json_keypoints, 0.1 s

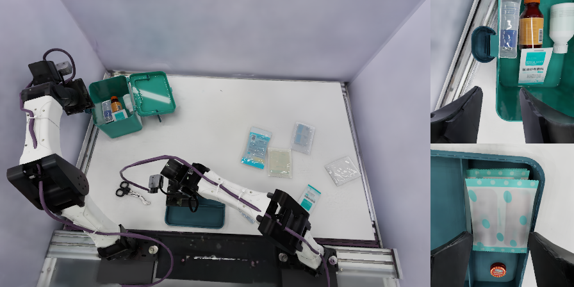R 197 120 51, -2 36 -93, 100 4 0, 61. L 467 508 176, 54 21 -81, 41 -91 4, 43. Camera 49 10 866, 39 2 -92, 5 -100 0
{"right": {"points": [199.8, 77.1, 163.4, 156.9, 118.0, 51.5, 237.9, 121.6, 51.1]}, "left": {"points": [401.4, 482.6, 273.4, 479.6, 479.4, 177.3, 453.7, 536.3, 174.6]}}

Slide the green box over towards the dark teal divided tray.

{"right": {"points": [199.8, 77.1, 163.4, 162.2, 118.2, 51.5, 232.8, 121.4, 51.2]}, "left": {"points": [405.0, 491.2, 240.7, 481.8, 483.7, 143.8, 459.3, 541.0, 141.1]}}
